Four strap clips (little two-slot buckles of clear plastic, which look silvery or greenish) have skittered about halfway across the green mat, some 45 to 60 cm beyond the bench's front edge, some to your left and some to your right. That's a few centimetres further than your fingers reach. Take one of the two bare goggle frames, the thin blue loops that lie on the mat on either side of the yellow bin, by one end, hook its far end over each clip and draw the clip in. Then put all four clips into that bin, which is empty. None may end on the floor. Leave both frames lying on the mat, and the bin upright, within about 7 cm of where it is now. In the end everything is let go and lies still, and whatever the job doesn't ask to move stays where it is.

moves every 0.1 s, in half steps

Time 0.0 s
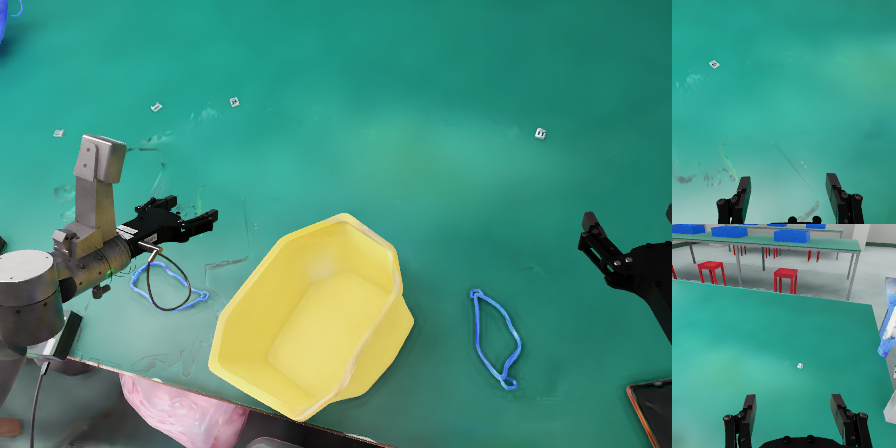C559 R557602312497527596600498504070e535620180 L425637347535558574591498459070e361625236

R489526489497496503470 L485510490500488500464
R478552479495492504470 L471522479498474501464
R468584467489488507480 L458538460496460499475
R464602460488486508500 L451544451496452499494e556512416
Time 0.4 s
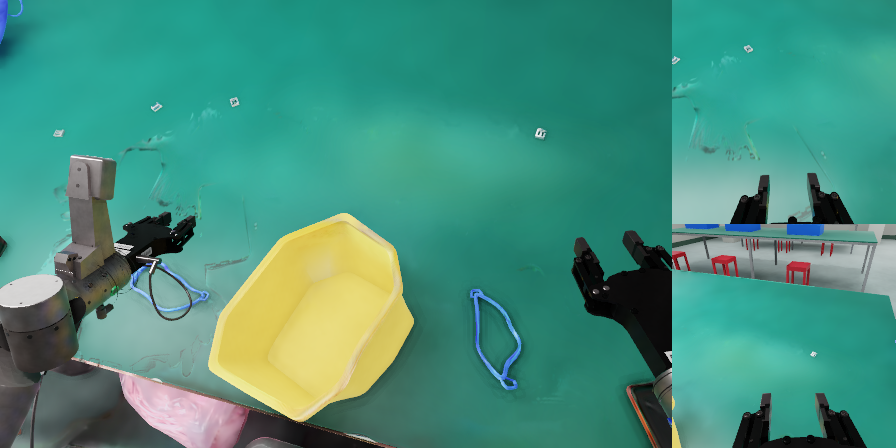C559 R553610309490529595600501510041e533619175 L419640344520558579597499476035e368627227

R461614455486486508500 L455546450496454499500e548504427
R458618451486486510500 L463542456496460499500
R456618452486486510500 L458544453496460499500
R456618452486486508500 L453550449496458499500
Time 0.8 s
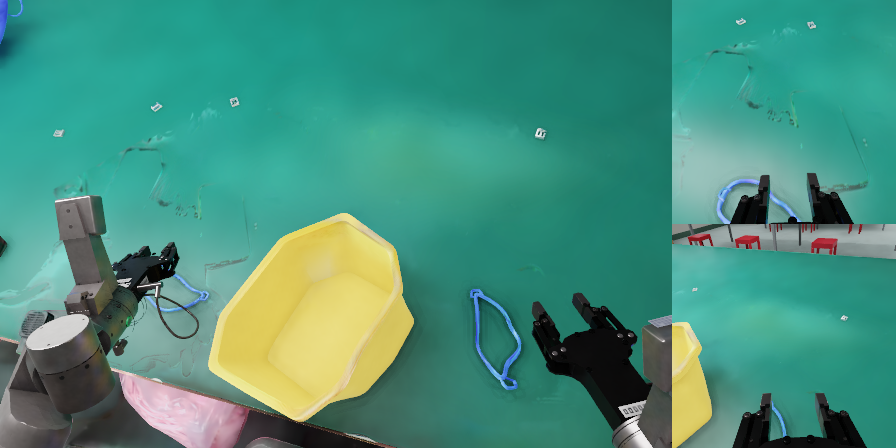C559 R544634300478536591597508521041e528615165 L407648335491559580599499512035e379627213

R458612451486486508500 L452558447496454499500e533494460
R460608453486486508500 L454560446494450500500e535496476
R468594457488486508500 L468554457494456500500
R471582462489488507500 L478544466496462499500
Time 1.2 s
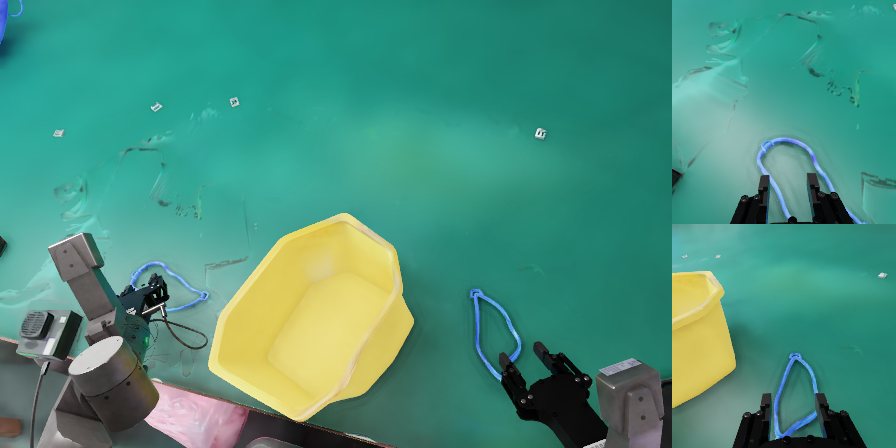C559 R536653291467541585594514530041e527613161 L398659325465561571590500544035e387627208

R482560472493492504500 L488530478498474499500
R488542478495494504500 L496520486499482498500e511504509
R495522489 L499508496500492500500e499504511
R498510494
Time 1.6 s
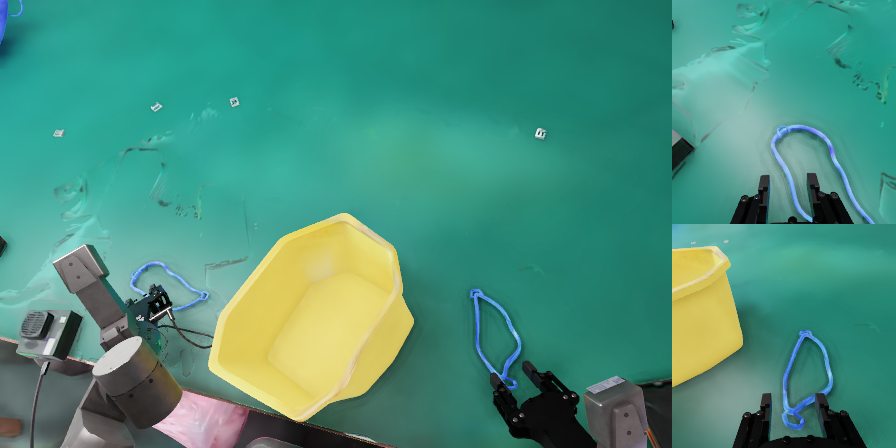C559 R534660288463543583593517533041e527613160 L397662323458562566585500553035e390627209

hold
hold
hold
R495522504 L511500526
R492542508 L521504552500504500500
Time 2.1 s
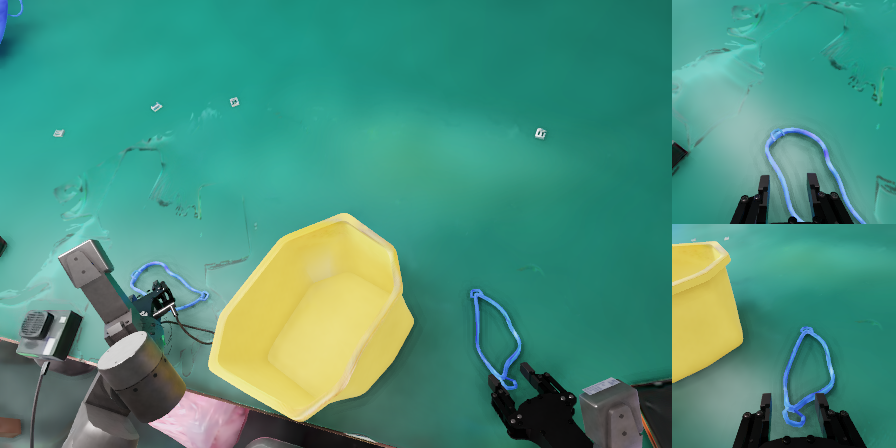C559 R533662288463543582593517533041e527613161 L398662326458562567585501552035e391628212

R494538510 L527504567
R498524509 L525506568502504499500
R502510506500500500460 L517514547e499510548
R501502502500500500460 L504522524e486506531
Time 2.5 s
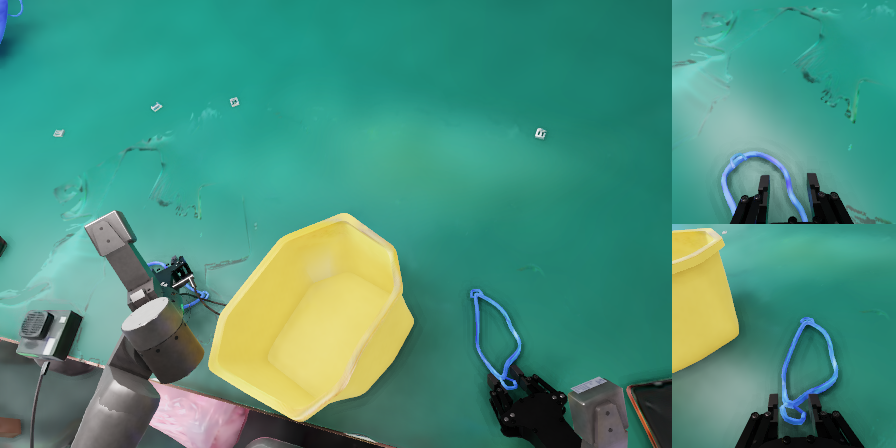C559 R533667289463543582593517533025e527615163 L402665337460561568586500550035e394631221

R501498502500500500473 L496520509
R501500502500500500480 L497516505
R501488504500500500480 L499510502500500500466
R502478506500500500480 L500504500498500501466
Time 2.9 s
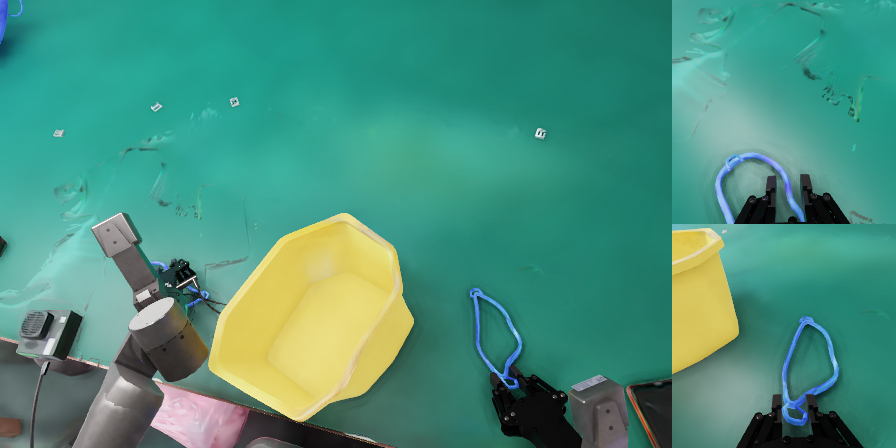C559 R533667289463544582593517533022e527615163 L402667337460561568586500550022e392631223

R505466517 L500500500500500500479
R509462526 Le489500507
R508470523 L500492500500510500500e471500500
R505484511 L501484502500520500500
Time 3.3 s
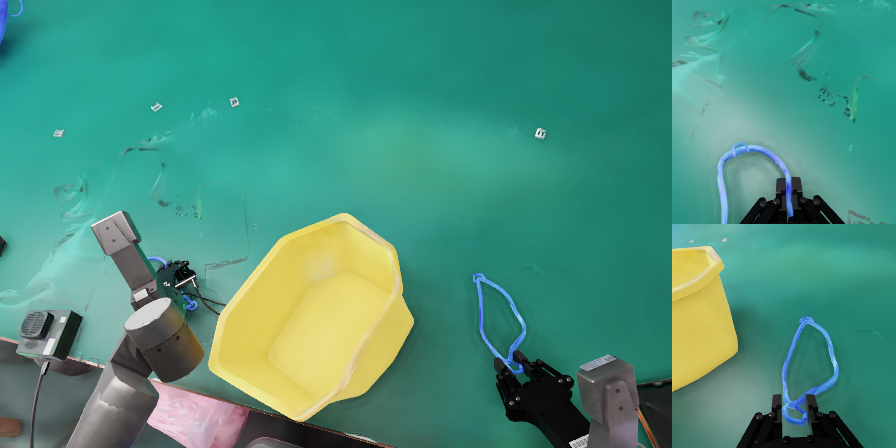C559 R534661293462543582593517533022e529615165 L402666338464561570589500546005e388631223

R503498503 L502478501500534500496
R502498501 L504476501500544500496
L505478505501548502496
L511484509501548502496
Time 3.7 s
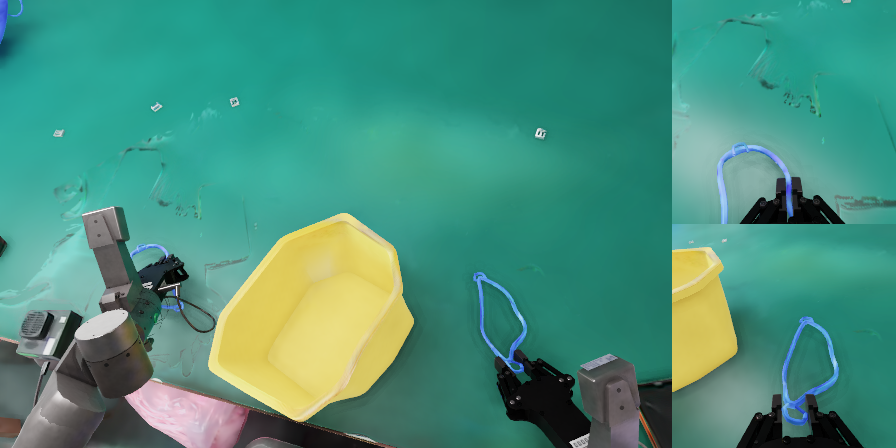C559 R534660293463543582593517533022e529615165 L405662340488562578599500515005e372627222

L516492514501548502496
L519496518501548502496
L517502516499542502496
L510504514501536502496
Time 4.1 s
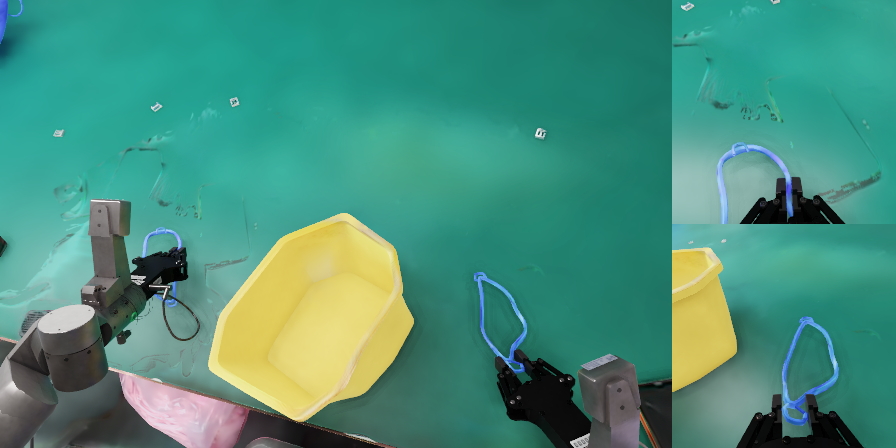C559 R534660293463543582593517533022e529615165 L410662342511562578599500486005e357622226

L507510511501526502496
L503516510501516502496
L506524507500506500496
L503528503
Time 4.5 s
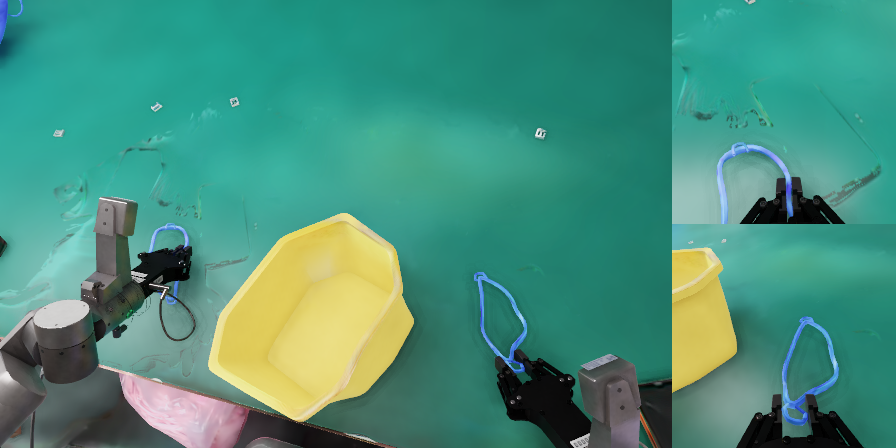C559 R534660293463543582593517533022e529615165 L411665345521561576596500473005e351618229

L504520499500500500530
L502508499500500500530
L502500499500500500523
L502500499500500500506
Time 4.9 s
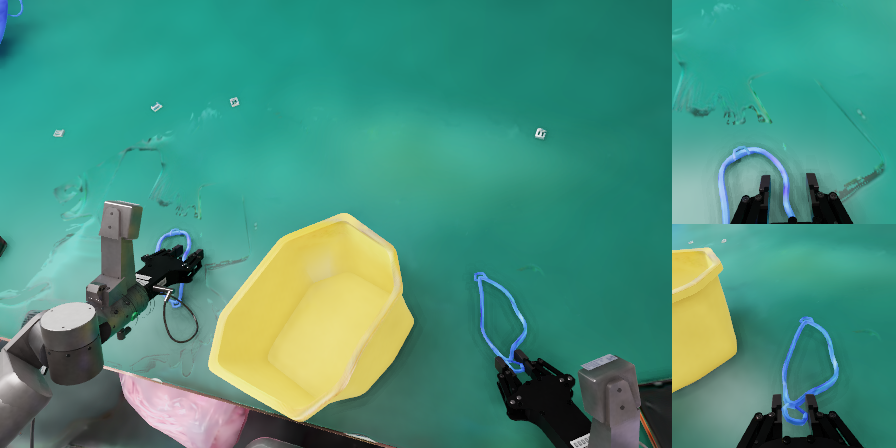C559 R534660293463543582593517533022e529615165 L411667345521561576596501473033e352619229

hold
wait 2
L500478500499490498500
L500456500498480499500
L502454483499472498500
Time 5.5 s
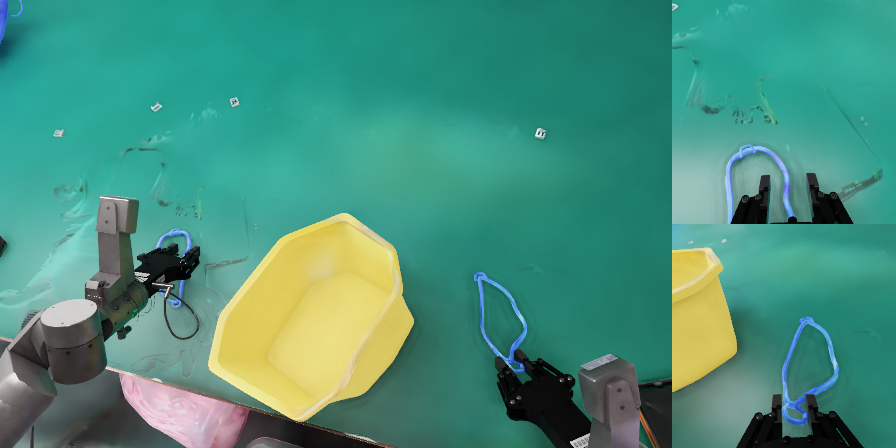C559 R534660293463543582593517533022e529615165 L411662344513562577599501483034e356621227

L501464466499468498500
L500492432496462499500
L500506409495456497500
L505516405495460495500
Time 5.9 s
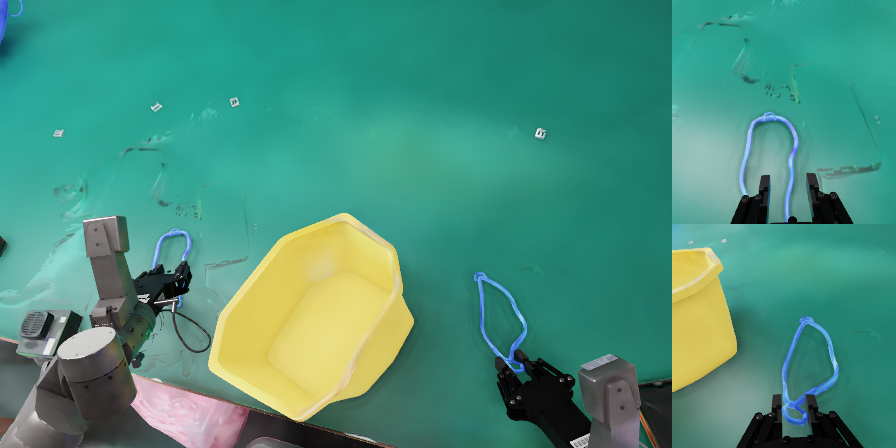C559 R534660293463543582593517533022e529615165 L409659331490563577599501512034e370626217

L505514418495468497500
L503510443498478499500
L504508462498486499500
L501506479498492499500
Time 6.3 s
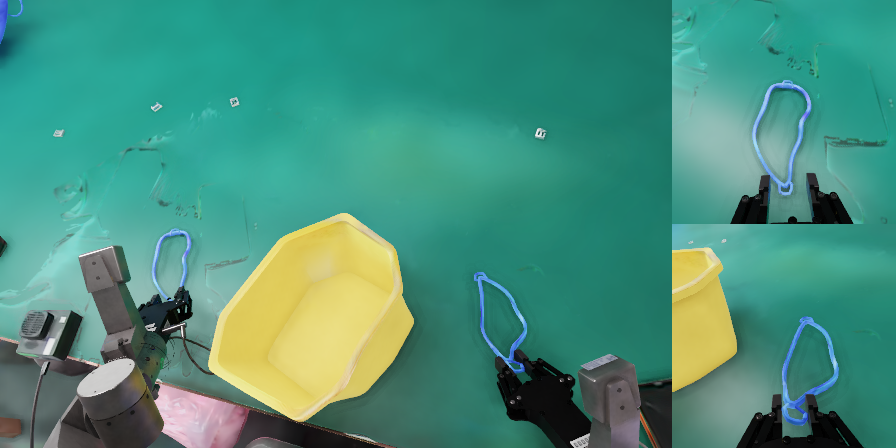C559 R534660293463543582593517533022e529615165 L410661321480564574596500526034e377626209

L502506491e513498488
L499504496
L499504496
L498502499
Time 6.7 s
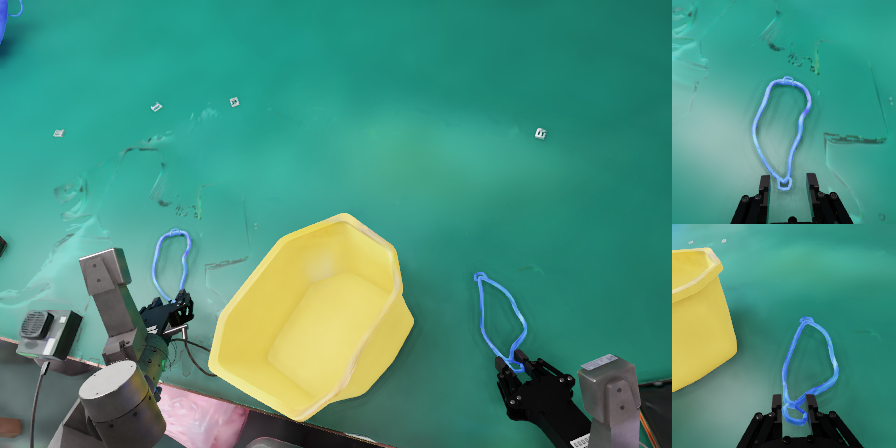C559 R534660293463543582593517533022e529615165 L410661321479564574596500527034e379626208

hold
hold
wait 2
R508500529498506501490 L497526503
R516498558496512499490 L493548506501498502500
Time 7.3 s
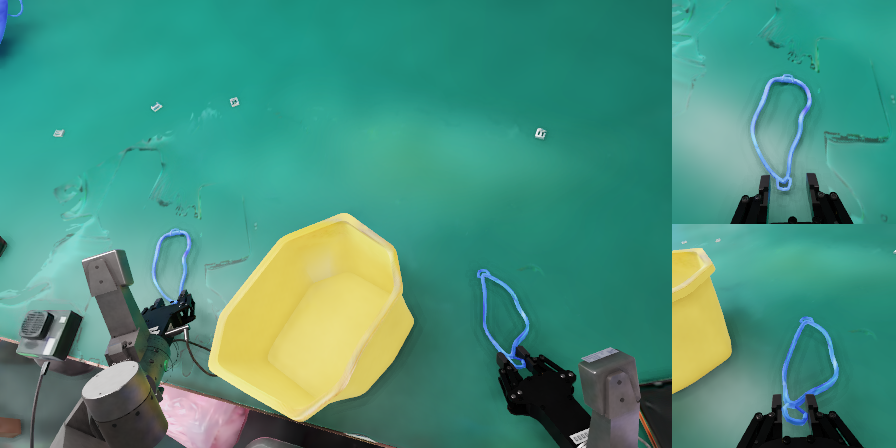C559 R536661296465545582594518530022e529616168 L410664321479564574596500528034e379626208

R522494598496518499490 L491546505
R529492621496522499490 L495528505
R530488633496522499490 L498508507500498500466
R530486635496522499490 L497504503500500500466
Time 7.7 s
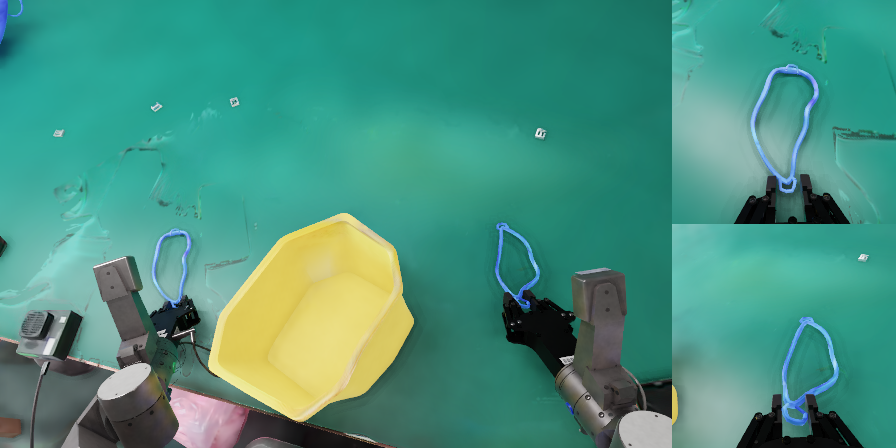C559 R541661315477549584597518515022e530623182 L409669322478564574596500528022e378626209

R530486635496522499490 L498504501500500500479
R529486635494522502490 L498502501500500500485
R529486635494522502490 L499492502498500501485
R531486637496522499490 L499482504498500501485
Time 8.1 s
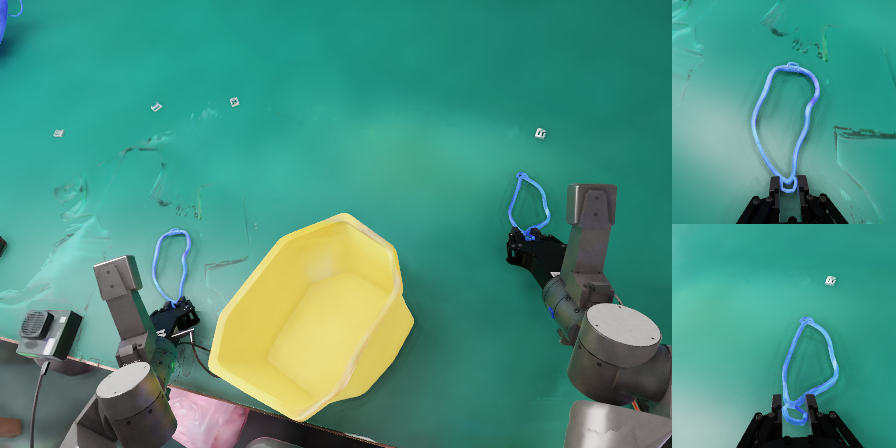C559 R550661343494555584598518495022e528626211 L408668322478565573596501528016e379626209

R529486635496522499490 L503466518
R528486633494522500490 L506458531
R521486616494520502490 L505468526
R517486601496516501490 L504484514
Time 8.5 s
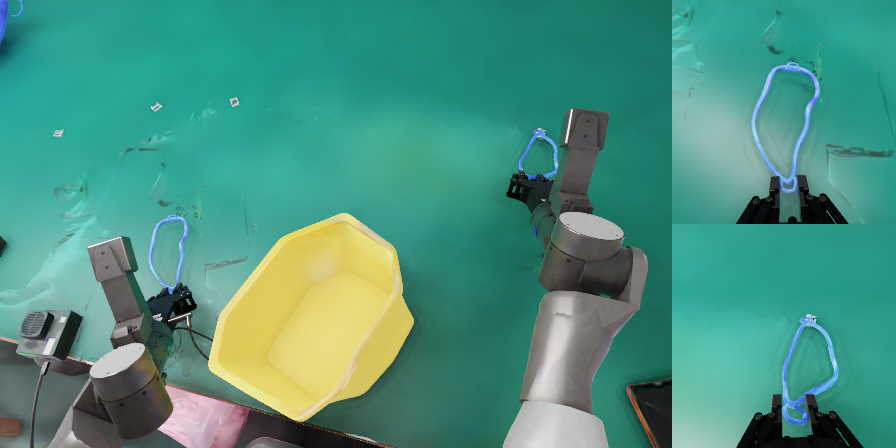C559 R556660367507558581596517479022e525619236 L409663325478565573596501528016e381627212

R511490572498510501490 L501496504
R507490548498506501490
R504496524
R501498510
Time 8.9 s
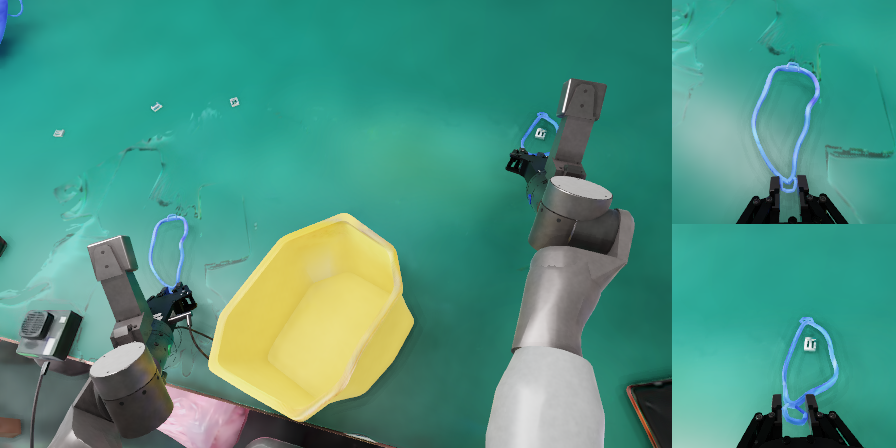C559 R558659375510559580595518475022e524613245 L409663326478565573596501528015e381628212

hold
hold
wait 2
R496510499 L501500518
R495520495499500498490 L502500539500504500490
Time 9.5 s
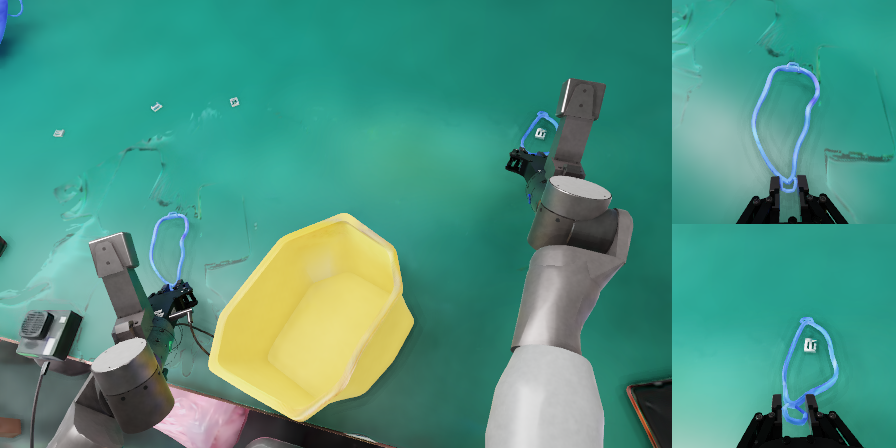C559 R558659375510559580595517475022e524613246 L410663328478565573596501528015e382628214

R496522493 L505498557498506501490
R498522492 L503496563498508501490
R497512482 L505494578498508501490
R492508471 L502494584499508502490
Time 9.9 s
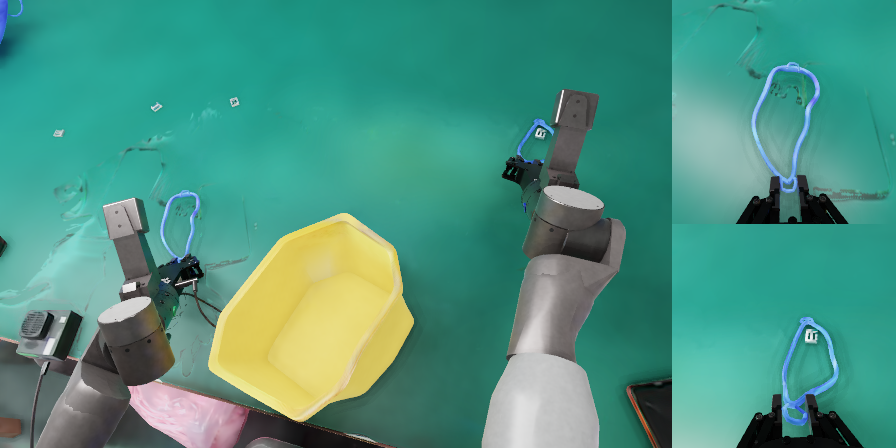C559 R556662373510559580596516475022e523615243 L411663341482567572597502522015e384631225

R488504449498498501490 L504492590499508502490
R487504435494498500490 L504494590498508501490
R486506427492496500490 L504494590498508501490
R484504428492496502490e507530436 L503494588496508501490e493490589
